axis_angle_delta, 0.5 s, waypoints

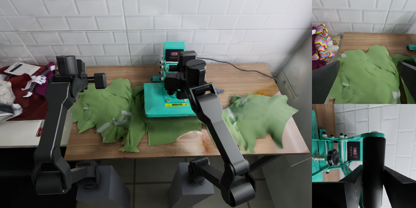R 338 -156 358, 94 14 -32, 32 0 95, 24. L 353 229 293, 78 0 -63, 0 -100 1, 86. Camera -182 -36 895, 55 -3 -83, -4 -100 0

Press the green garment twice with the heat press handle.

right position: 2.3 -0.1 2.9; rotation: 0.17 -0.98 0.09 1.3; gripper: 1.9
left position: 0.0 0.0 0.0; rotation: -0.29 -0.11 0.95 0.1; gripper: 8.6
